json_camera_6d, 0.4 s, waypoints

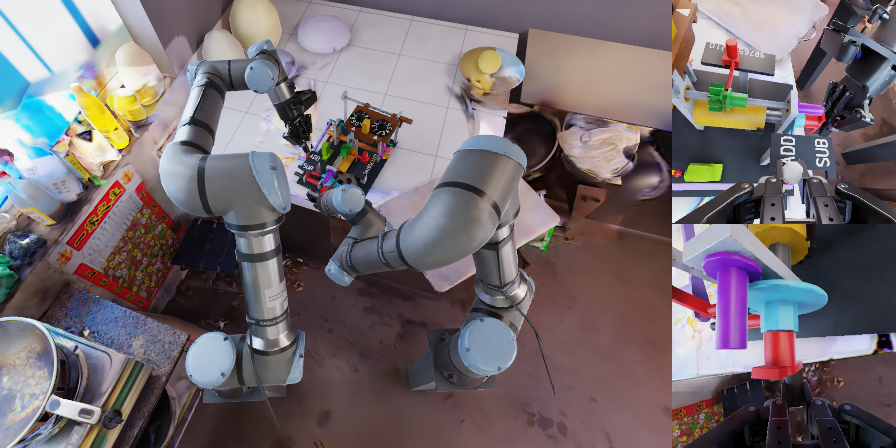R -58 -63 1203, -31 0 95, 76 60 24, 16. L -91 -245 1156, 37 74 56, -47 67 -58, 18. Camera 1068, -2 -47 -89
{"right": {"position": [-0.058, -0.063, 1.203], "rotation": [0.568, -0.802, 0.186, 0.764, 0.598, 0.243], "gripper": 0.016}, "left": {"position": [-0.091, -0.245, 1.156], "rotation": [0.803, 0.052, -0.594, -0.469, 0.670, -0.576], "gripper": 0.018}}

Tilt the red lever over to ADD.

{"right": {"position": [-0.082, -0.083, 1.191], "rotation": [0.561, -0.808, 0.182, 0.768, 0.590, 0.251], "gripper": 0.000}, "left": {"position": [-0.096, -0.258, 1.147], "rotation": [0.802, 0.054, -0.595, -0.469, 0.672, -0.572], "gripper": 0.033}}
